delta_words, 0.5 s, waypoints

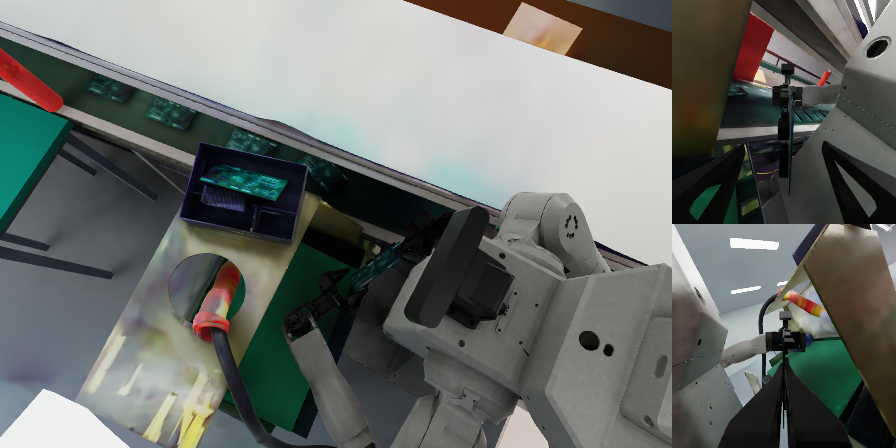R 191 1071 213, -84 -30 -44, -53 42 73, 2. L 59 1078 121, 81 7 58, 55 -42 -72, 89. Camera 1275, 0 96 27, 100 0 0

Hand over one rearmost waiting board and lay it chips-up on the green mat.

R up 1 tipaway 0 close 2 L right 11 up 1 away 10 tipaway 1 cw 1 tipright 1 close 43
